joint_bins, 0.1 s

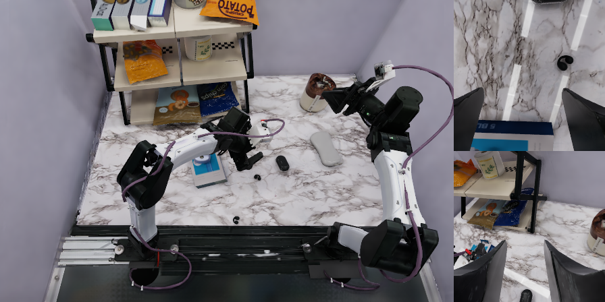R joints -14 66 60 4 -45 14, 372 -264 352, 85 52 -1, 50 -82 -27, 45. L joints -43 106 76 -23 20 25, 309 -28 86, 19 -62 -76, -96 -27 -2, 91. Camera -184 54 959, 50 -1 -86, -1 -100 1

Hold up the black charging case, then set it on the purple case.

128 128 128 128 128 128 109 126 132 129 135 129 124 224
